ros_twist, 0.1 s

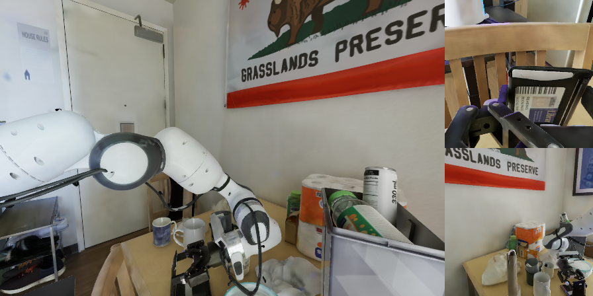R 443 12 84, -85 45 -27, 47 88 1, 80. Camera 247 -464 517, 62 78 -12, 78 -62 1

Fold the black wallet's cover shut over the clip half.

twist: {linear: {x: -0.001, y: -0.001, z: -0.006}, angular: {x: 0.00, y: 0.00, z: 0.00}}
gripper: {position: 0.070}
